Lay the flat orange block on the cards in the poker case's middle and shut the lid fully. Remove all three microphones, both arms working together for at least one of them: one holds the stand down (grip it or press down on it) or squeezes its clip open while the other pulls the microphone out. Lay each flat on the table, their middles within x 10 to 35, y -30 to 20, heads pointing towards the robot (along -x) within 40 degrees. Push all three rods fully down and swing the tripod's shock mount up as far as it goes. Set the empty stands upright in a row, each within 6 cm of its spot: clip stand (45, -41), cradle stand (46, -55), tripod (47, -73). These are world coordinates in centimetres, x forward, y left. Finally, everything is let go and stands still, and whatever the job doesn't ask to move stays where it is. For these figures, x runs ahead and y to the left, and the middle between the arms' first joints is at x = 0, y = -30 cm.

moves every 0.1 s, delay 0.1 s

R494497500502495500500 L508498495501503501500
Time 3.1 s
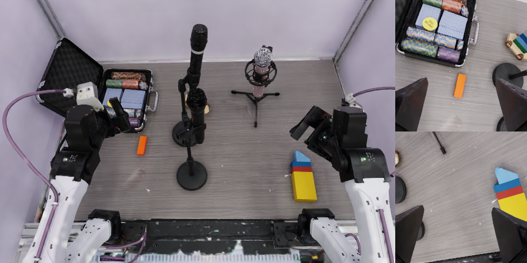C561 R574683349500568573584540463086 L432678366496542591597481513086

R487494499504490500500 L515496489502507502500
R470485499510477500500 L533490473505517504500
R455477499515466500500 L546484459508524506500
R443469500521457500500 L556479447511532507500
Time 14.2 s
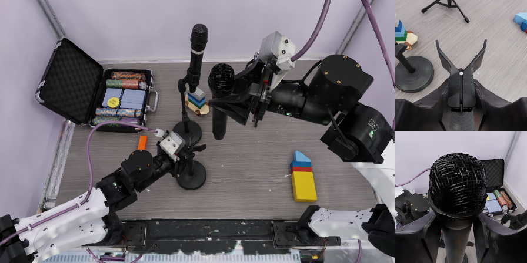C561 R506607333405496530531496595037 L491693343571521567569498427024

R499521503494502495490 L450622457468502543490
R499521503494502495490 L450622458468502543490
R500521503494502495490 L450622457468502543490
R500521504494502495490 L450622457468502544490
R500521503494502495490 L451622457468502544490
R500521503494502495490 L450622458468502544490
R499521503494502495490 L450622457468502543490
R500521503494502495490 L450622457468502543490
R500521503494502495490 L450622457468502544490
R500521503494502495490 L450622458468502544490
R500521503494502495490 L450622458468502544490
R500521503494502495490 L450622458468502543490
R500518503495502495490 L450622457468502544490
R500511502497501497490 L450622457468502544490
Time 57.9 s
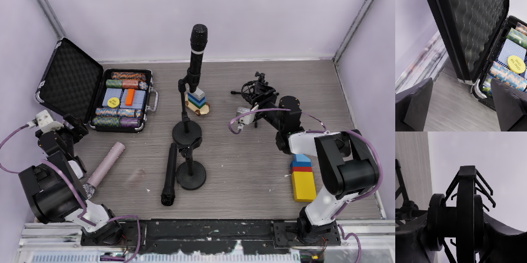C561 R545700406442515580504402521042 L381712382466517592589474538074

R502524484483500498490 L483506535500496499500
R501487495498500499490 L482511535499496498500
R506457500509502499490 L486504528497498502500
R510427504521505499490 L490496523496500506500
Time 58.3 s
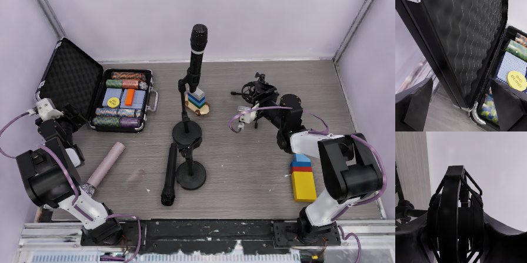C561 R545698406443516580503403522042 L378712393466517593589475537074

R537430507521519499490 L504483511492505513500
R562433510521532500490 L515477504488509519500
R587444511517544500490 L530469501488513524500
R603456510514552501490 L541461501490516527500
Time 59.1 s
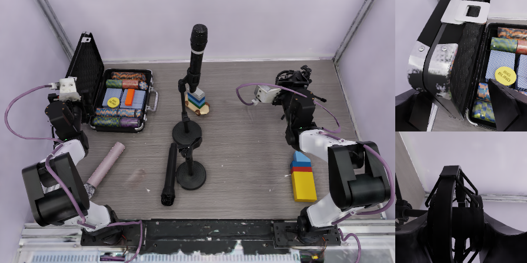C561 R581689410503511599511401511042 L393697398480517596597515518067

R553505499503529500490 L542515491488512526500
R532513497502517500490 L541525489488510526500
R514523495500508501490 L538536487488509526500
R506530494498503502490 L536541487489509526500
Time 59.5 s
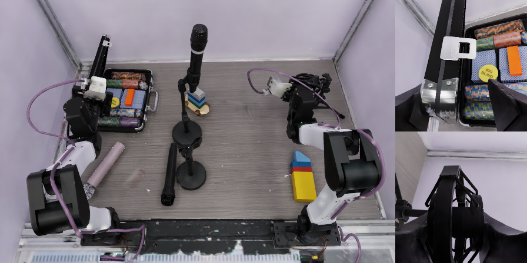C561 R596698411530517594515402513042 L412697398494519598591542497067

R501556485488501504490 L528541488492508525500
R497585477477500506490 L523539491494507524500
R495594473472499507490 L516537493496506523500
R493602469467498508490 L511535494498505521500
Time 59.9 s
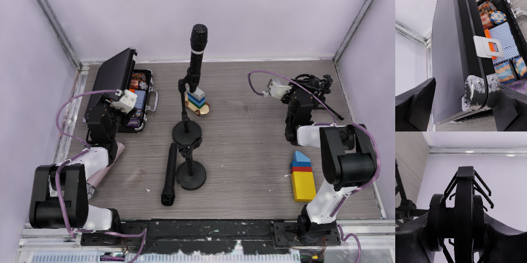C561 R597700411533515593515402510042 L424706396503525597579559482067

R493598469467497508490 L507532495500504520500
R492597469467497508490 L505532495500504518500
R492597470466496508490 L502529494501503517500
R492597470466496508490 L499525491501503515500
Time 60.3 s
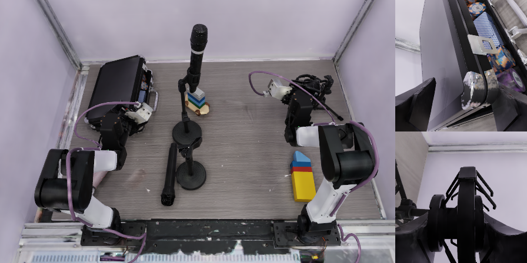C561 R597701411534513593516402508042 L430716395508528596565571474067

R492597470466496508490 L495515485502500511500
R492597470466496508490 L493506481503499507500
R492597470466496508490 L491500477503497504500
R492597470466496508490 L491498475502497502500
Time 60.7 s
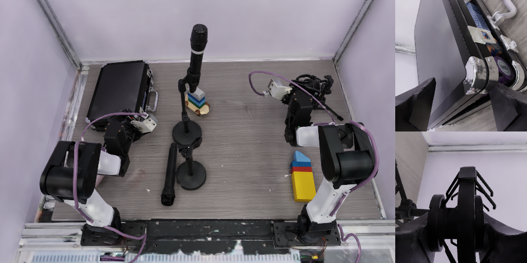C561 R597701411534513593516402508042 L431723390509530595556577470067

R492597470466496508490 L492493477503497501500
R491596470466496508490 L493493478503497500500
R492597470466496508490 L493496484502497500500
R492597470466496508490 L493503485500497500500
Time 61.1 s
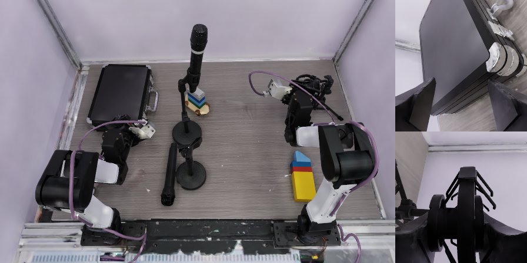C561 R597701411534513593516402508042 L430720386509526596555579473067

R492597470466496508490 L494508488498497500500
R492596470466496508490 L494508490497497500500
R492597470466496508490 L494507491498497500500
R492597470466496508490 L494507492498497500500
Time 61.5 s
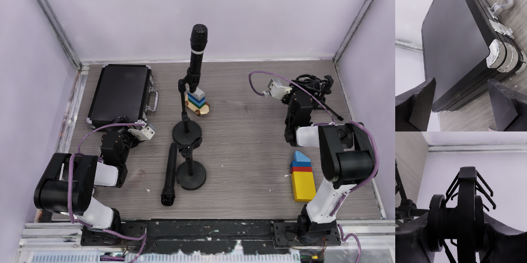C561 R597701411534513593516402508042 L430719385509525596555579474067

R492596470466496508490 L494508492497497500500
R492597470466496508490 L494509492497497500500
R492597470466496508490 L494509492497497500500
R492597470466496508490 L494509491497497500500
R492597470466496508490 L494509492497497500500
R492596470466496508490 L494509491497497500500
R492597470466496508490 L494509491497497500500
R492597470466496508490 L494509491497497500500
R492597470466496508490 L494509492497497500500
R492597470466496508490 L494509492497497500500
R492597470466496508490 L494508493497497500500
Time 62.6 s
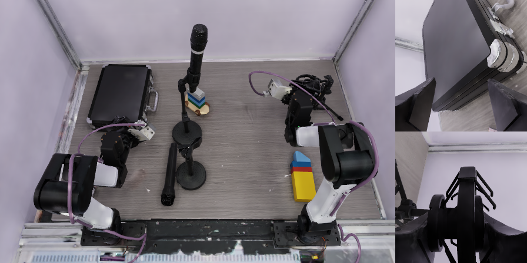C561 R597701411534513593516402508042 L430719385509525596555579474067

R492596470466496508490 L495506494498497500500
R492596470466496508490 L495506494498497500500
R492596470466496508490 L495506494498497500500
R492597470466496508490 L496506494498498500500
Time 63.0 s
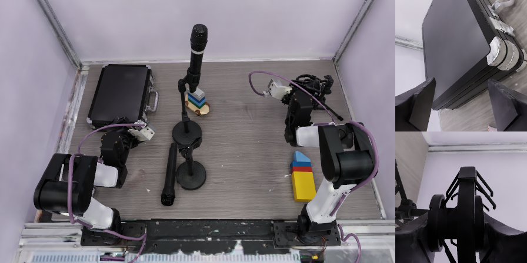C561 R597701411534513593516402508042 L429719384508526596555579474067

R492597470466496508490 L496506494
R492596470466496508490 L497506494
R492597470466496508490 L496506494
R492596470466496508490 L496506494
R492596470466496508490 L496506494
R492597470466496508490 L496506494
R492597470466496508490 L496505495
R492596470466496508490 L496505495
R492597470466496508490 L496504496
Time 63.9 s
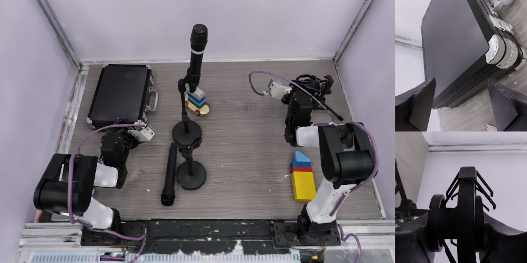C561 R597701411534513593516402508042 L429720384508526596555579474067

R492597470466496508490 L497503496
R492597470466496508490 L497503496
R490598470466496509490 L502496494499499497500
R488600470466496511490 L507488492500500495500
R484599469465496518490 L521469487501503488500
R480598468463497525490 L533457482500506482500
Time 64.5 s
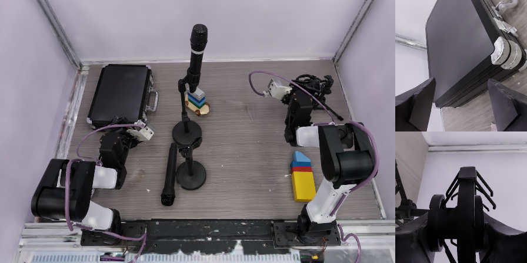C561 R597701411534513593516402508042 L430713383509521597557579478067

R479595464460498536490 L544451481497509477500
R477591460457500545490 L549449484494511474500
R476589457455500551490 L553453490490512473509
R475587453454501556490 L555459492486514472509
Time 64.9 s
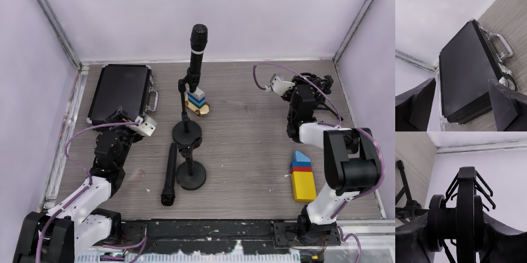C561 R597699411532521592530405511042 L443691379522508597569569479068

R475585451452502560490 L558461496484515472507
R474583448451503564490 L559458499485515472500
R475580446451505567490 L561453503486515471500
R474579443450506569490 L563453506486515471500
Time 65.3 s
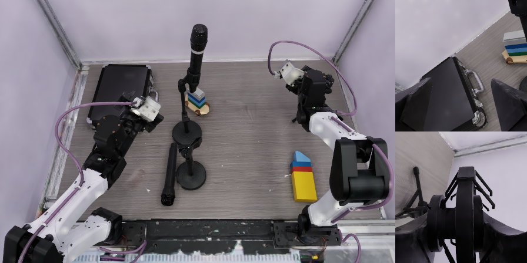C561 R598694412523537590557420518042 L462669378540503592581546463075

R474578441450507571490 L563454510485515472500
R474577440450508571490 L564453511485514472500
R475576441451508570490 L557460510486513475500
R476575442451508567490 L550467509487511479500
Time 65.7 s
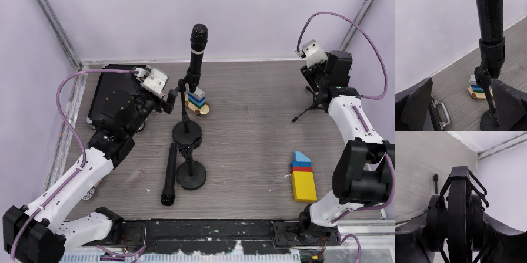C561 R602687413505550586585452523042 L481651382552497585584521449075

R477575444453507564490 L533483506489508485500
R479573447454507561490 L522493504490506490500
R479573449456506556490 L513502501492504495500
R479573451457505550490 L509504500494503497500
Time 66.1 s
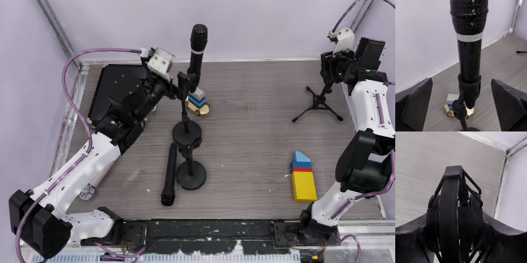C561 R606684414488554583596484525042 L488646384556495583583509444075

R476575451459504542490 L508504500495502498500
R475575452460503534490 L507504500496502499500
R471576450461502529490 L507504501496502499500
R469577449461502528490 L505504502496502500500
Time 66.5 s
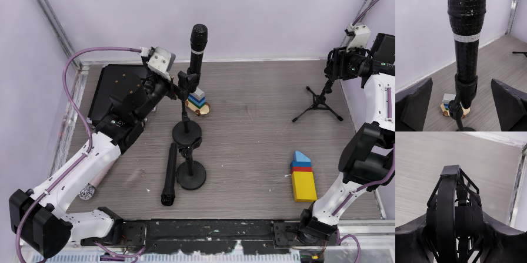C561 R609683415478554581597502525042 L488646383557496582582506444075

R469577448461502527490 L505504502496502500500
R469577448461502527490 L505504502496502500500
R469577448461502527490 L506503501497502499500
R469577448461502527490 L506503501497502499500
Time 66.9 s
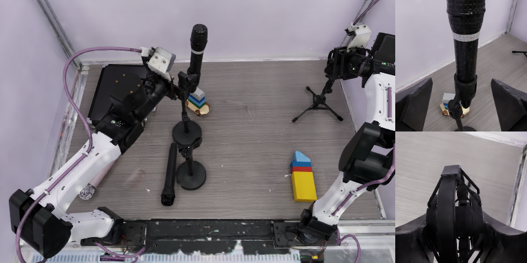C561 R608683415478554581597502525042 L489646383557497582582506443075

R469577448461502527490 L505502501497501499500
R469577448461502527490 L504502501
R469577448461502527490 L503502501
R469577448461502527490 L503502501
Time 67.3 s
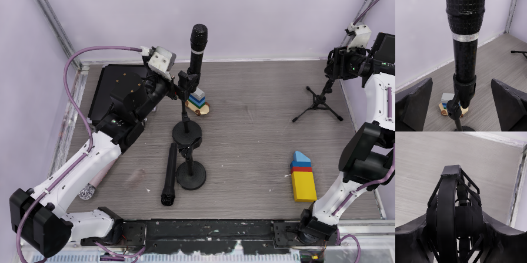C561 R608683415478554581597502525042 L489646383557497582582505443075

R469577448461502527490 L503502501
R469577448461502527490 L503502501
R469577448461502527490 L503502501
R469577448461502527490 L503502501
R469577448461502527490 L503502501
R469577448461502527490 L502501500
R469577448461502527490
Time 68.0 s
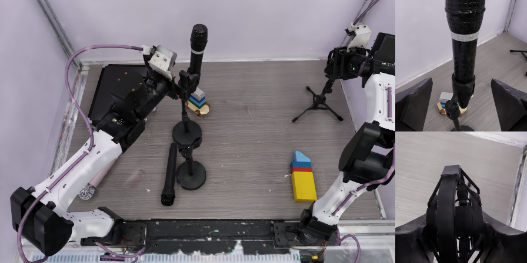C561 R608683415478554581597502525042 L489647384557498582582504443075

R469577448461502527490
R469577448461502527490
R469577448461502527490
R473570454466501523490 L502497504
R477562460471501520490 L505496508501500500500
R486541473482500510490 L511494517502499500500
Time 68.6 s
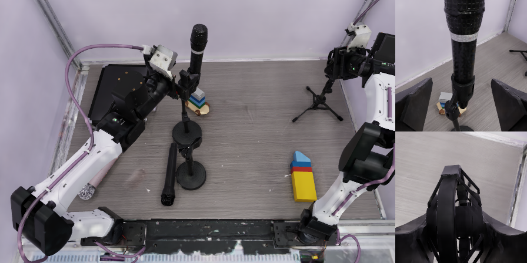C561 R608683415478554581597502525042 L490646385558498582582504443075

R495520487493500501490 L515493525502498500500
R499510491498500497490 L519494530503498499500
R502502494501500494490 L519493532503498499500
R502502494500500495540 L515493527503498499500
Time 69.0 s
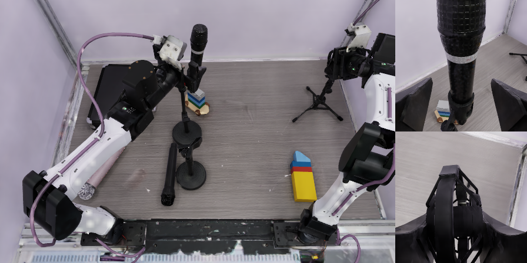C561 R609683415478554582597501525042 L496646391558499581581504442075

R503503494500500496540 L511491522504497499500
R503503494500500496540 L505489514504497498500
R500502493500499497509 L500489508504497498500
R499500488500498497505 L497491505504497499460
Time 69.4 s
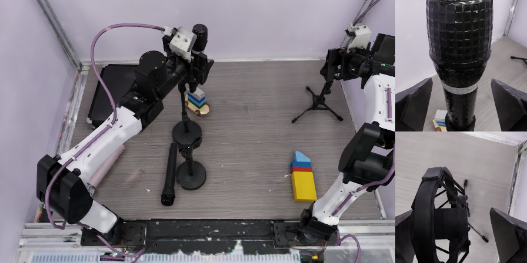C561 R610684415481554582597500523083 L501647397558499581581504442075

R500499482500498497500 L496491504504497499460
R504495467500498497500 L496492504503498499460
R507488453501498497500 L497493503503498499463
R507483439504499500500 L497493503503498499467
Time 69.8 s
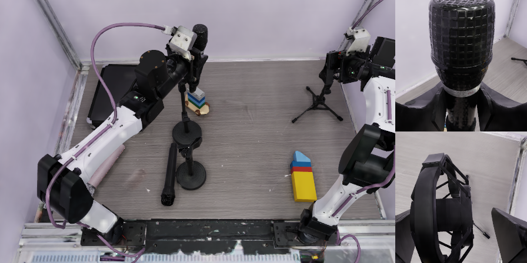C561 R610685411482555581598499522086 L500646397558499581581504442033

R502482430506498503500 L497493503503498499468
R473486430511493510500 L496493503503498499468
R449487437516488514500 L496493503503498499490
R422488457518478517500 L497488504503498499490
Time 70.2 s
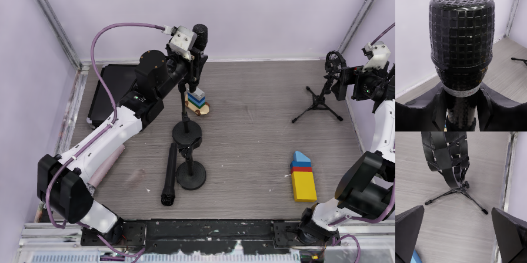C561 R612681391484550585598501518086 L500646397558499581581504442033

R409482475519472519500 L498483504503498499490
R403480494518466518495 L500469505503498499490
R398485501515463518495 L501456505503498499490
R400486504512463516495 L502442504504498498490
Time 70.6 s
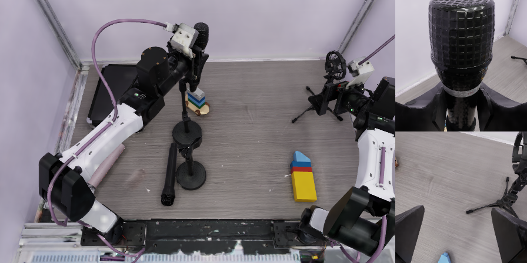C561 R584676384453529583588512546081 L502644399558502581581503442033

R403485505511465515500 L502436502504499498490
R406486508510466514500 L502448503
R408490508508467513500 L503463506497499503490
R410491508507469512500 L505478507494499505490
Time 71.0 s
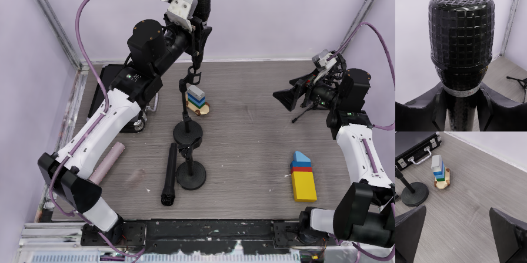C561 R554672388424513564565517574080 L503619399559491580581504441033

R412487507508470511500 L505483506494499505490
R413478506511471511500 L502493503494499505490
R414471505514472511500 L500499502495498504490
R423472500514474510500 L498506502495498504490
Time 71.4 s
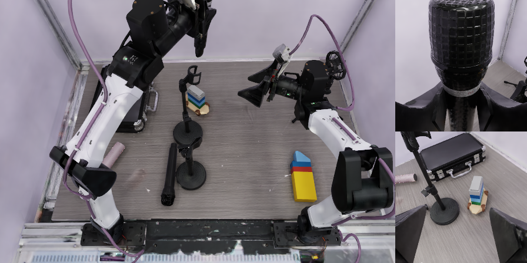C561 R529672391409504542542520589080 L505611400560494580580504441033

R432476495513476509500 L498508502496498503490
R455481492510483507500 L498507503498498502490
R472485492508488505500 L497506503
R488489493505493503500 L497503503
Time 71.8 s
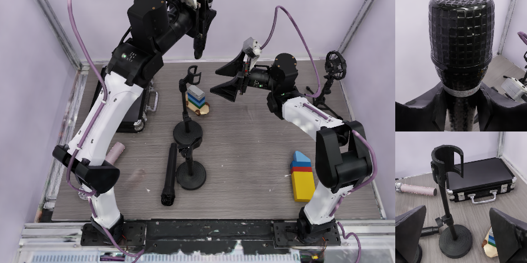C561 R507668390402492518517513598080 L505612400560498580580503440033

R496491496504496502500 L497503503
R498495497502497500500 L497502503
R499499497 L497502503
R500500498 L497502503
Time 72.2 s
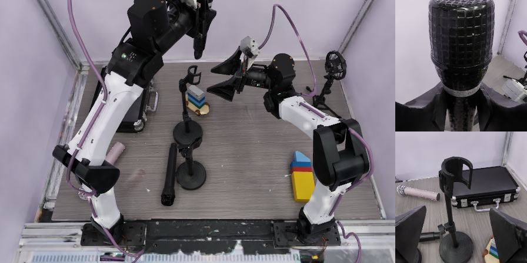C561 R506665390402489516515510598080 L505612400560498580580503440033

R500502498 L497502503
R500502499 L497503503
R500502498 L498503502
R500502499 L498502502
R500502499 L498501502
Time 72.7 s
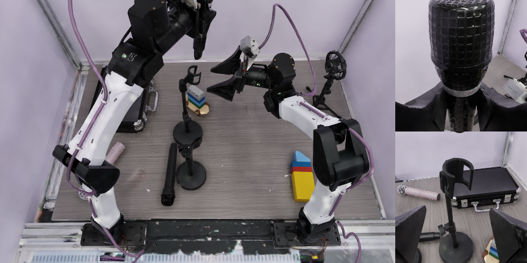C561 R506665390402489516515510598080 L505613401559499581581503441033

R500502499 L498500501
R500502499 L498500501
R500502499
R499502499 L498500501
R500503499
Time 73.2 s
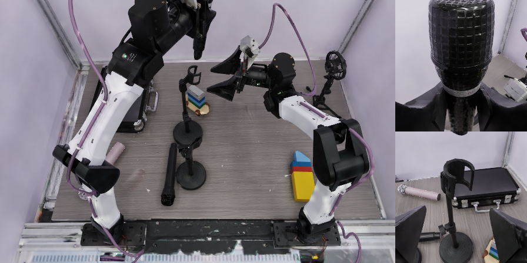C561 R506665390402489515514509599080 L505613401559499581581503441033

R500504499
R500504500 L498497500
R500503500 L498494499
R500503500 L498493498
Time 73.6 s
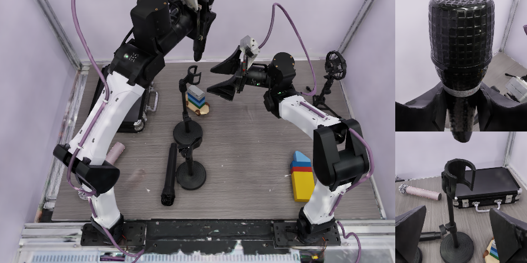C561 R506665390402490514513510599080 L505615401558500581581503442033

R500503500 L498493498
R500503500 L498494498
R500503500 L498494498
R500503500 L498494498
R500502500 L498494498
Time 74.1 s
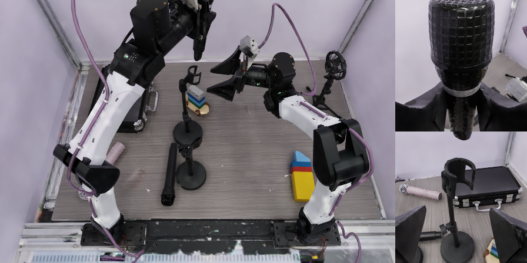C561 R506665389402490514513510599080 L505614401558500581581503442033

L498494498
L499494498
L499494498
L493493495497499497490
L486493493492498494490
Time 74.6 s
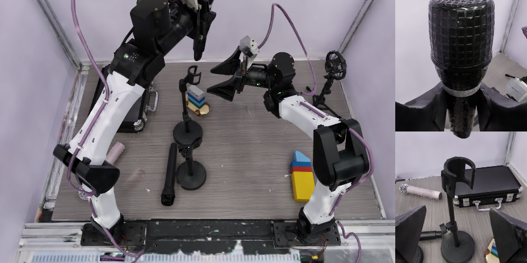C561 R506665390402490514513511599080 L505614401558500581581503442033

R496500502 L470494486481494486490
R493499505 L457495479472491479490
R482497509500499500500 L440504476463485473490
R472495512500497500500 L431512470458481470490
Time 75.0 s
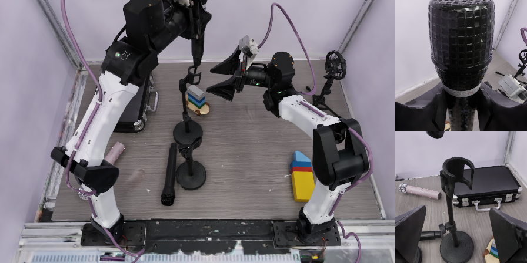C561 R505665390401491514513510599080 L500615399555507583583486446033

R465495511499496500500 L428522462457477469490
R463496509498496500500 L429529457458475468490
R470498506 L431543457459472469490
R477498505498500500500 L433556460459469470490
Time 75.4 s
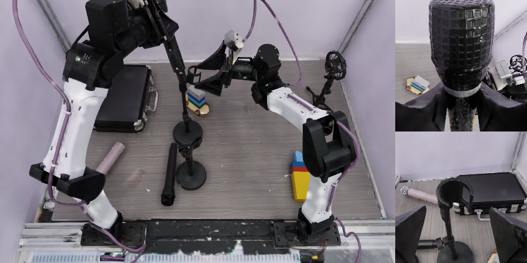C561 R493664392401491506505510599080 L475621390538529588581444484033

R487499505 L437565465461467472490
R493498506 L440569468463465474490
R497499506500503500460 L442571469466464476490
R498499505500503500460 L442570469469463478490
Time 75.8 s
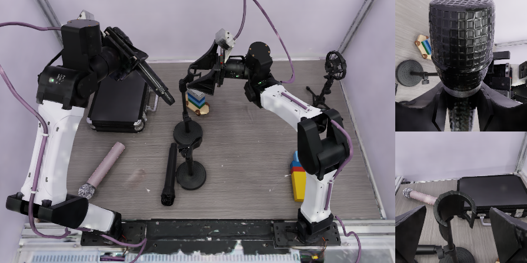C561 R490663392401491505504511599075 L458638381521551584566430526033

R498499505500502500460 L444569468472461480490
R498498504500502501460 L445569467473460482490
R499499505500502501461 L447569467474459484490
R499498504500502501461 L446570467475459485490
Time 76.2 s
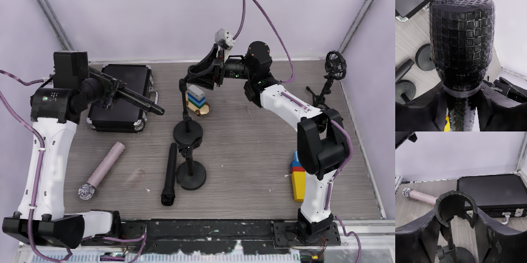C561 R490664393401491506505511599040 L439662372500572569532435568033

R499498504500502501461 L446572467475457486490
R499498504 L446572466475456487490
R498508503497501499490 L448571464475455487490
R498517501494500497490 L448571463474454487490
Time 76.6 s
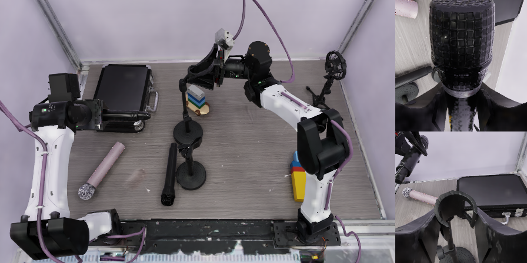C561 R490664393401491506505511599040 L424681365487585550497449586033

R497537497488497494490 L448570461473452488490
R497556493482494491490 L448571460471451487490
R498569491481494491490 L450570459470451487490
R498581489481494491490 L451567457469451486490
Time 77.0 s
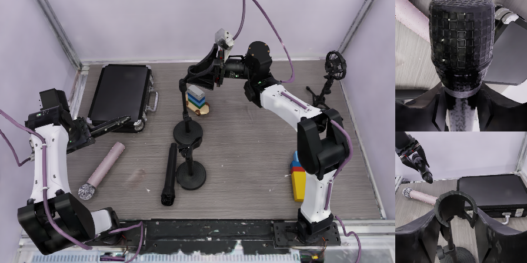C561 R490664393400491505504510599040 L405704356481596518447474581033

R499591488482495491490 L458558458471456487490
R499599486482495491490 L464552459472460487490
R500602485482495491490 L477545464477470489490
R500601484482496491490 L486539470481477491490
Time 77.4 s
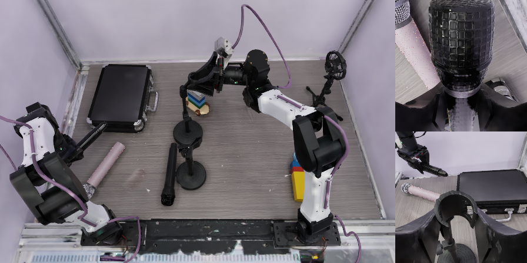C561 R490674392400491504503510599040 L390721349490599489417498555033

R501600483482496491490 L495533477487486494490
R502599482481496491490 L501533481490492496490
R503605476476495488490 L505534482491495496490
R505611470470493485490 L505534484492497496490
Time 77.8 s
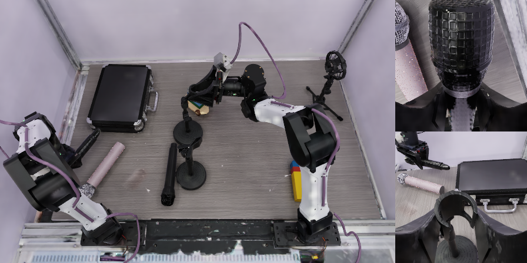C561 R490686391400491504503510599040 L388729347494598484412502547033

R506605468467492484490 L505529486493497497490
R507598466465492484490 L505525486493497497490
R506590466466492484490 L505516486493497497490
R506590466466492484490 L505511485493498497490
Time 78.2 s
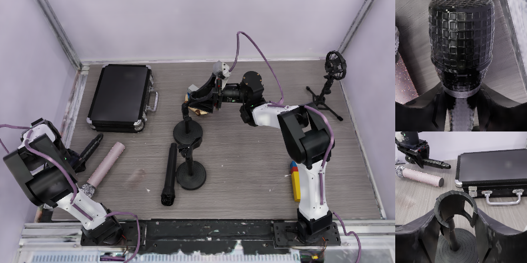C561 R490693391400492503503511599040 L388737347494598484411502546033

R506590467466492484490 L506507484492498496490
R507590466466492484490 L508506482492498496490
R507590467466492484490 L509505481491498495524
R506590466466492484490 L509505480491498495524
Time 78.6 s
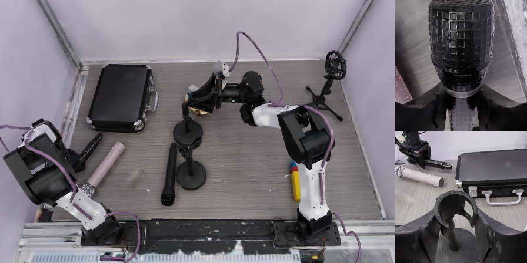C561 R490693391400492503503511599040 L387738348492599485411500546033

R506590466466492484490 L509505480491498495523
R507590466466492484490 L509505480491498495500
R507590466466492484490 L509505480491498495500
R506590466466492484490 L510505480491498495500
